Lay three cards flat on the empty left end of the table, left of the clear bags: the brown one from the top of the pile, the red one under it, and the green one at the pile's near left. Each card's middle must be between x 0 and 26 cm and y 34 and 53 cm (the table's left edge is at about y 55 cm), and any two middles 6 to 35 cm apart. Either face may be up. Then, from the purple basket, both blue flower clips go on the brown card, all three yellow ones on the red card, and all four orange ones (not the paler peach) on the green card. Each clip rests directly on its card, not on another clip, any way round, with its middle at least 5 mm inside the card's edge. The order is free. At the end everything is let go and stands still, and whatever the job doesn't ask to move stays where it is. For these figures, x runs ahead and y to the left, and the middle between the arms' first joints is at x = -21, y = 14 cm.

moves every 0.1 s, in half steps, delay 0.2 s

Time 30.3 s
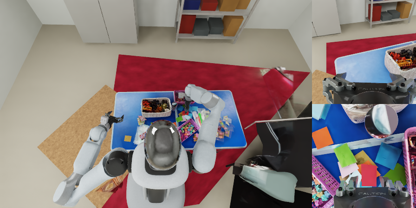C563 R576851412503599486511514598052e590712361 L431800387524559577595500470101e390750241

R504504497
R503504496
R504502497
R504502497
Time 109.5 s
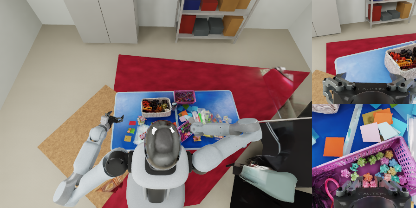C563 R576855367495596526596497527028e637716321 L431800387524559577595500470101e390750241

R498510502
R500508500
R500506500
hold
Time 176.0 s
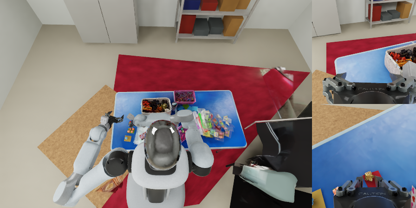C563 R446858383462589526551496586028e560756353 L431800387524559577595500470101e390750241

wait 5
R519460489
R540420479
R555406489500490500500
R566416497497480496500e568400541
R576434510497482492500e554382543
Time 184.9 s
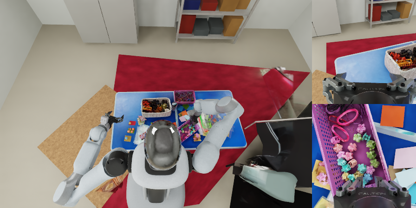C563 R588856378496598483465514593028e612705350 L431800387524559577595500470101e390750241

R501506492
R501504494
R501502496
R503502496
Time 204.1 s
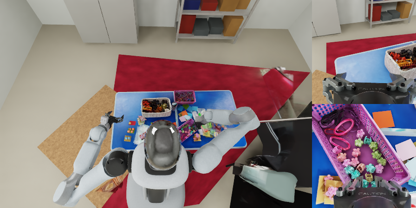C563 R589857372474597501491497600028e629704333 L431800387524559577595500470101e390750241

R498504500
hold
hold
hold
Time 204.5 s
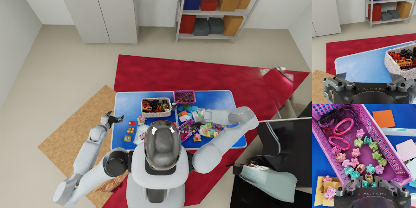C563 R588857372474597501491497600028e628705333 L431800387524559577595500470101e390750241

hold
R500500500500500500481
R500500500500500500481
R500500500500500500487
R500500500500500500493
R500500500500500500493
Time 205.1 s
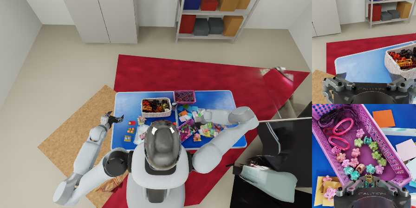C563 R588857372474597501491497600017e628705333 L431800387524559577595500470101e390750241

R500500500500500500492
hold
hold
hold
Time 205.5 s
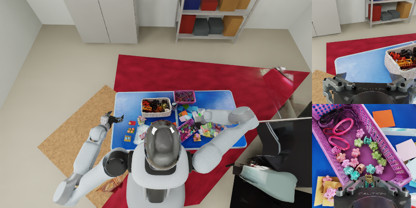C563 R588857372474597501491497600017e629705333 L431800387524559577595500470101e390750241

hold
R500494500
R500488500
R500480500
R504474497
R503468496
R503462496
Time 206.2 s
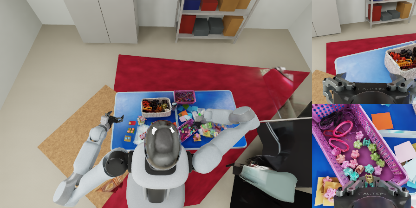C563 R588854372474596501491497600017e630702332 L431800387524559577595500470101e390750241

R492434499
R482408500
R454428506503498504490e521480463
R436462504e508504487
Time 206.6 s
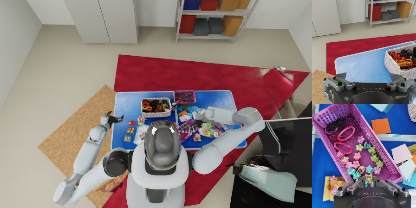C563 R587841372474597500492497600017e632698327 L431800387524559577595500470101e390750241

R455486498
R454496500
R442502502498498502490
R426500502
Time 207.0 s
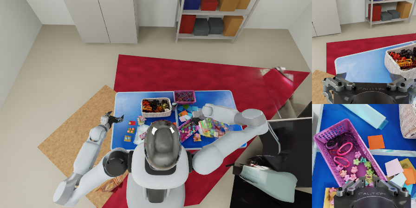C563 R575836374473596501491496600017e632696327 L431800387524559577595500470101e390750241

R430500503500498502490e485518524
R428500502e487522522
R426500502500498502490
R426500502501496504490
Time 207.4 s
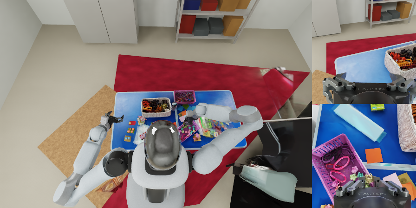C563 R563836375472596501491496599017e629698332 L431800387524559577595500470101e390750241

R430502503
R432504503
R428504504502498502490e477526527
R430504503e479530525
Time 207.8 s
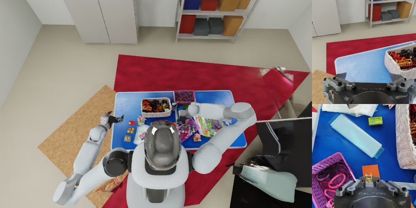C563 R546837377470595502489495599017e623702339 L431800387524559577595500470101e390750241

R430504501501498504490
R428504504
R432506507
R430506505500498502490
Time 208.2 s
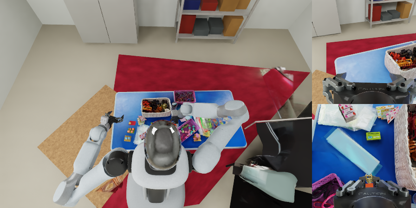C563 R533837378468595502488494599017e617706345 L431800387524559577595500470101e390750241

R432508507
R434510507
R432508507502498502490
R432508507
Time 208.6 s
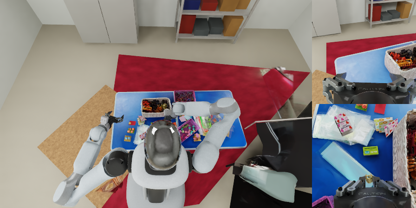C563 R517839379467594502487493599017e607710352 L431800387524559577595500470101e390750241

R434510507
R432508507500498502490
R433508509
R435510509
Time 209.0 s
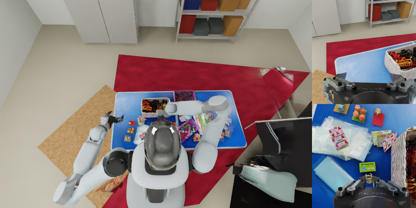C563 R502841380465594502486493599017e597715358 L431800387524559577595500470101e390750241

R433510509502500502490
R433510509
R435510509e442512518
R431508509500498502490e440510516
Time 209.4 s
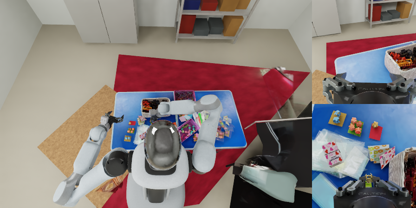C563 R488842381464593503486492599017e586719362 L431800387524559577595500470101e390750241

R435510513
R437512510502500502490
R433510509
R435510509500500502490
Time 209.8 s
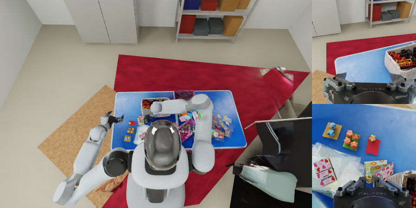C563 R473844383463593503485491598017e574723364 L431800387524559577595500470101e390750241

R433508511
R463506511
R469506508502498502490
R467510510
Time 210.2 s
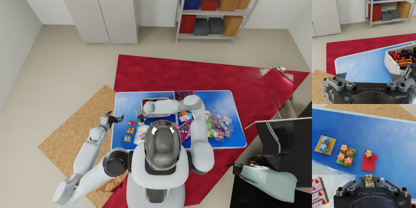C563 R462845385462592503485490598017e565726365 L431800387524559577595500470101e390750241

R460510503
R476506505e485520496
R487510508e493522495
R488516504
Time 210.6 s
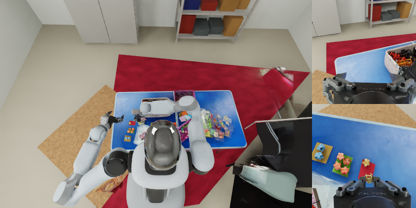C563 R456847385461592504484489598017e560729364 L431800387524559577595500470101e390750241

R488516504
R488512502
R492510501
R492508501
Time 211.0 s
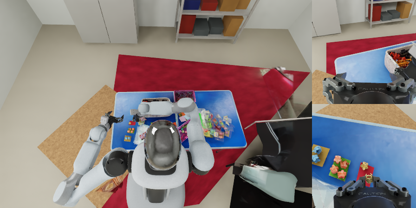C563 R453850386461592504484489598017e558735363 L431800387524559577595500470101e390750241

R494508503
R494508501
R494508501
R496506501
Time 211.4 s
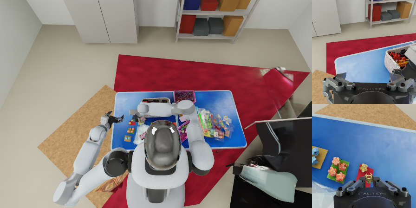C563 R452851386461592504484489598017e558740361 L431800387524559577595500470101e390750241

hold
hold
hold
hold
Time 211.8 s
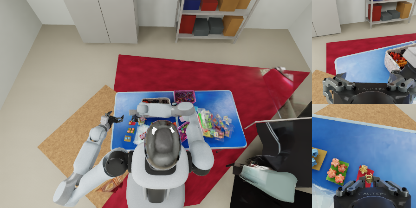C563 R451852386461592504484489598017e558744360 L431800387524559577595500470101e390750241

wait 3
R500504500
R500508498
R499512496
R502510498
R500508498e500500500
R500510500e500502498
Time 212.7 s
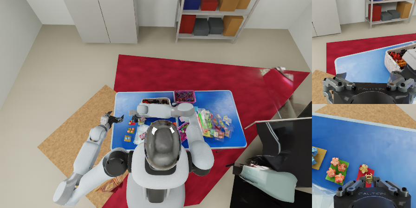C563 R451854386461592504484489598017e558746359 L431800387524559577595500470101e390750241

R500512500e500506498
R500510498e500502500
R500508498e500500500
R500510500e500502500
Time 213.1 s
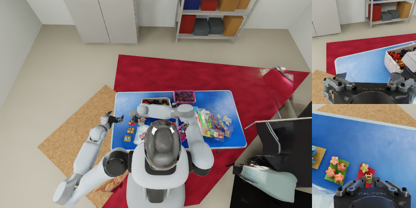C563 R451856386461592504484489598017e558748357 L431800387524559577595500470101e390750241

R500508500e500502500
R500508498e500500500
R500508500e500500500
R500510498e500502498
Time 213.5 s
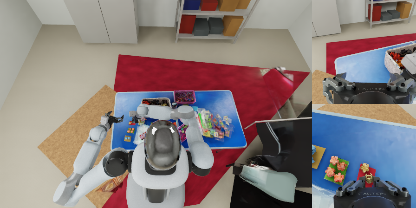C563 R451857386461592504484489598017e558751356 L431800387524559577595500470101e390750241

R500510498e500502500
R502510498e500500500
R500500500
hold
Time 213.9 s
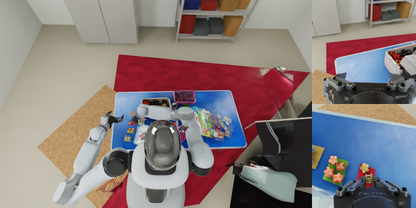C563 R450858386461592504484489598017e558753355 L431800387524559577595500470101e390750241

hold
hold
hold
R500502500500500500514
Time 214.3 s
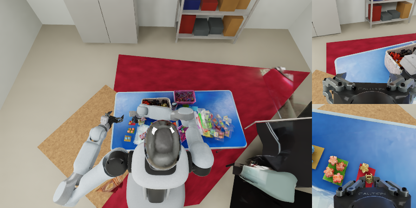C563 R451858386461592504484489598017e558754355 L431800387524559577595500470101e390750241

R500502500500500500511
R500500500500500500508
hold
hold
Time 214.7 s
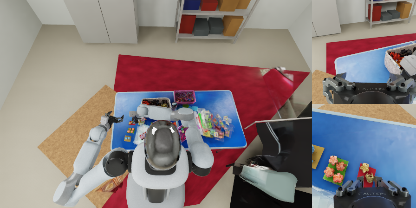C563 R451858386461592504484489598026e561753355 L431800387524559577595500470101e390750241

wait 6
R520462497
R540422495
R558412494496510501500
R569424485494518497500
R579446487495516493500e542362541
